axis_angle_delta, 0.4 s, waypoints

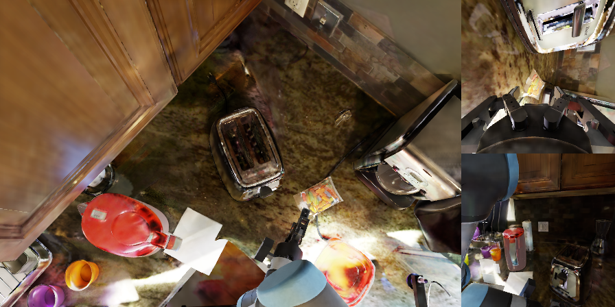R 439 -219 74, 77 -42 -48, 42 -23 88, 78. Camera 390 -14 1249, 21 -1 -98, -5 -100 0

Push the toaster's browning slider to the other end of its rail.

position: -0.6 0.3 0.6; rotation: -0.57 -0.80 0.20 0.3; gripper: 7.8
